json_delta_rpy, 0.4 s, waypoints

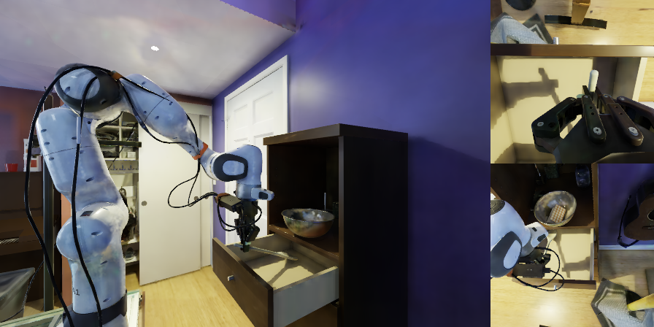R 409 -23 205, -5 2 -100, -8 100 2, 11. Camera 110 -629 493, 44 90 0, 90 -44 0

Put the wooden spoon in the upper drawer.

{"arm": {"position": {"x": -4.2, "y": 0.1, "z": -73.5}, "rotation": {"roll": -0.7, "pitch": -2.4, "yaw": -1.2}, "grip": 0.00}}
